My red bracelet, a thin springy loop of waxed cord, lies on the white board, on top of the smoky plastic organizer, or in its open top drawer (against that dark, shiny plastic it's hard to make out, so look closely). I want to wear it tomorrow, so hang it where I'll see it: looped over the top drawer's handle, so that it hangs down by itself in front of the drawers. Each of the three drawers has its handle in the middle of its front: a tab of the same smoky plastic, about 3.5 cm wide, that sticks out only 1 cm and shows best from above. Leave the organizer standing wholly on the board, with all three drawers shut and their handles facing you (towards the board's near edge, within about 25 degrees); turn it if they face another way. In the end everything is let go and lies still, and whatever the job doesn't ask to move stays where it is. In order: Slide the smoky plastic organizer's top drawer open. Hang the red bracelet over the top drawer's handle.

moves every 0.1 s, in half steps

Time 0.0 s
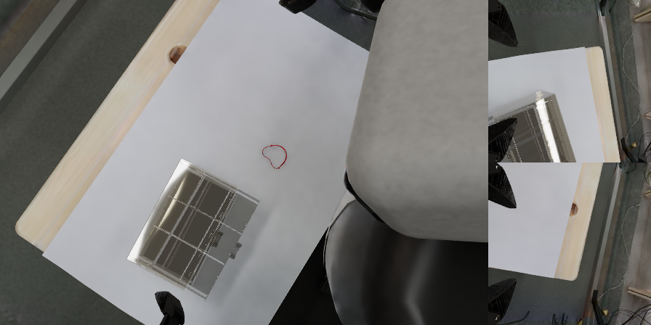C580 R521711379447583517529499596093e604670311 L455714223463582543572497569092e556660177

L516506506502502503460
L533510511506504505460
L567524518512506506460e589440490
L586532524513510511460e597408457
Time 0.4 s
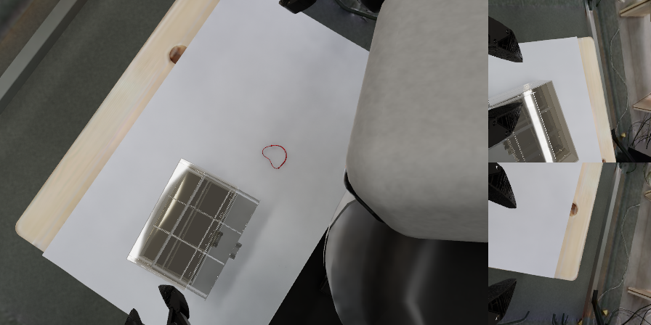C580 R521711379447583517529499596093e604670311 L462715228459576550576498565051e567653177

L611544521513512511460
L623550527515514511460
L619552525517512510468e542414460
L608552523517514510482
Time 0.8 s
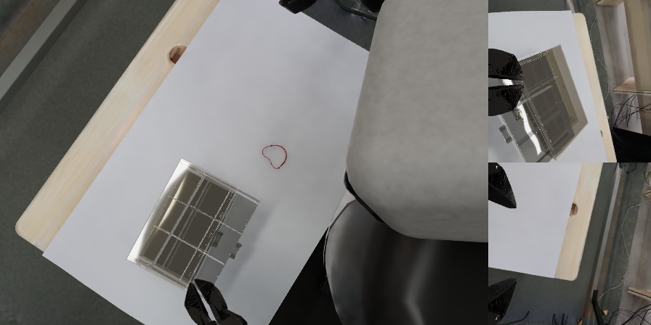C580 R521711379447583517529499596093e604670311 L482722235456564563582500558002e579636169

L600568526514514509500
L597586526513512508500e474510477
L570570519511510505500e458518466
L544550510506508501500
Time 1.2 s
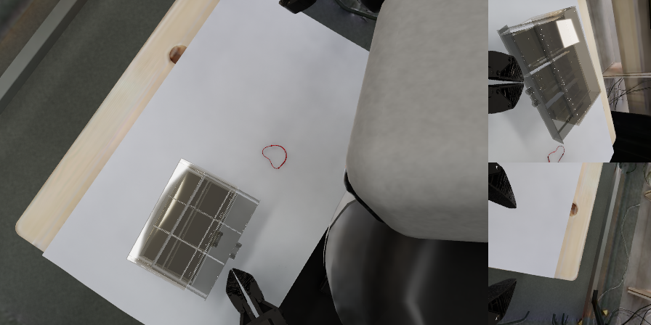C580 R521711379447583517529499596093e604670311 L498735239457555572586500551000e576636164

L515522507
L505508504e486504488
Le488498487
hold
